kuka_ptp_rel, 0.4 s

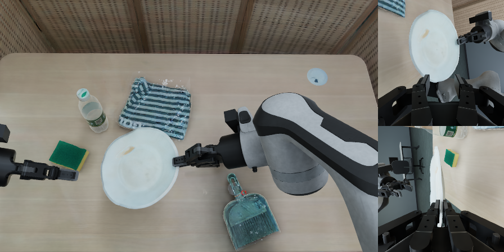R joints 36 -22 -38 -159 63 119 -87, 354 -70 252, 1 90 -43, -4 -43 -90, 5. L joints 7 -17 15 -149 -48 92 12, 335 178 290, -11 -88 -46, -21 -44 88, 40. Camera 186 -66 896, 37 -4 -93, -9 -100 1

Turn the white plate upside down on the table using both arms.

R: PTP_REL {A1 -1.39, A2 -0.20, A3 0.91, A4 0.21, A5 -0.58, A6 -0.85, A7 0.61}
R: GRIP(0.0)
L: PTP_REL {A1 0.64, A2 -0.28, A3 0.67, A4 -3.09, A5 -4.56, A6 0.33, A7 -2.74}
L: GRIP(39.6)
